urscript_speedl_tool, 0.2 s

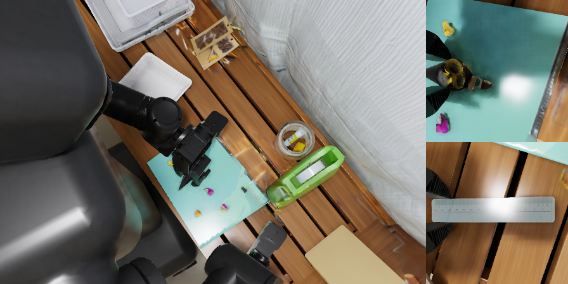R 81 1092 -78, 1 100 0, 81 -1 -59, 30. L -68 1085 164, -12 98 -17, 82 0 -57, 33. Camera 1104, 0 97 23, 100 0 0

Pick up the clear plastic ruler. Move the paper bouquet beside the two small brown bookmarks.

speedl(in_tool([0.000, 0.002, 0.000, -0.01, 0.02, 0.00]), a=5) # right
rq_move(255) # right
speedl(in_tool([-0.001, 0.000, 0.002, 0.00, 0.00, 0.00]), a=5) # left
rq_move(189) # left
